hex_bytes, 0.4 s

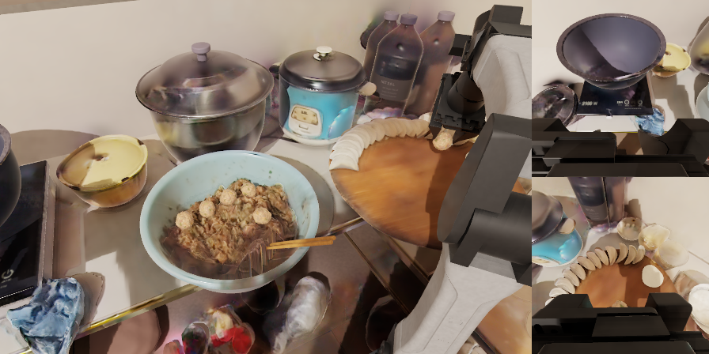R 353 367 523, 25 77 59, 92 0 -39, 30. L -494 381 183, -30 69 66, 91 1 41, 73. Camera 596, 0 67 74, 100 0 0

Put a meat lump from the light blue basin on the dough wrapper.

8B8A1189774B7F88DDA22800800800800800800038
